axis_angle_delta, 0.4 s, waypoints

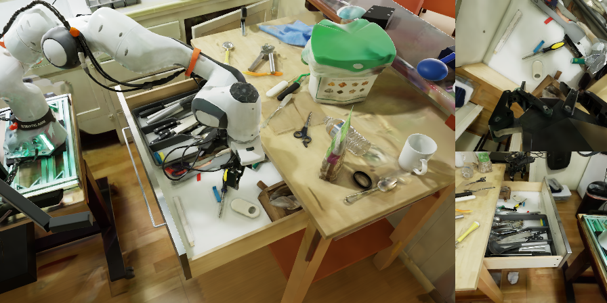R 587 -501 -15, 2 -1 -100, 76 64 1, 88. Camera 317 -1094 861, 23 61 -76, 94 -35 0

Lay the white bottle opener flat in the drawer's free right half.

position: -1.6 1.4 1.4; rotation: 0.31 0.63 0.72 2.0; gripper: 8.8
